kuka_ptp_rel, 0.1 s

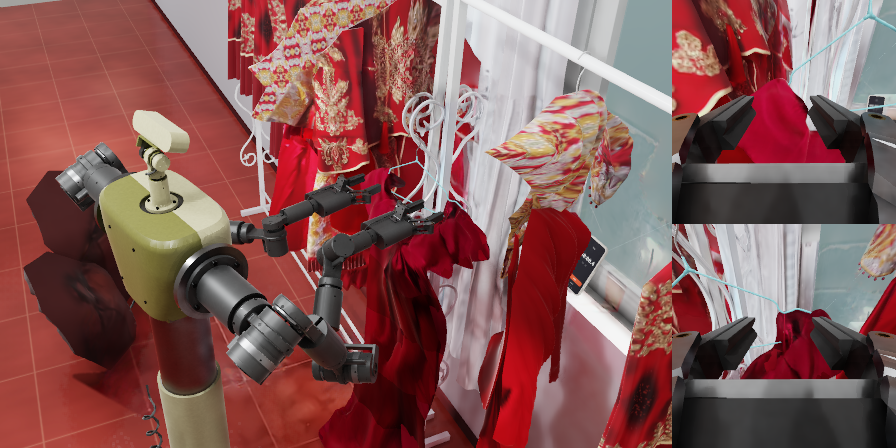R joints -60 97 54 -95 -48 54 49, 748 -140 1230, 100 -5 0, -5 -100 -1, 60. L joints -113 -102 147 -78 71 58 -77, 755 108 1196, 100 -4 0, -4 -100 0, 60. Torso joints 248. Base. Camera -487 -1230 2298, 53 63 -56, 77 -64 0

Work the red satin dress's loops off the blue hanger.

R: PTP_REL {A1 0.51, A2 0.00, A3 0.33, A4 0.82, A5 0.24, A6 -0.52, A7 0.15}
R: GRIP(22.4)
L: PTP_REL {A1 -0.60, A2 -0.20, A3 -0.32, A4 0.86, A5 -0.20, A6 -0.38, A7 -0.23}
L: GRIP(23.5)
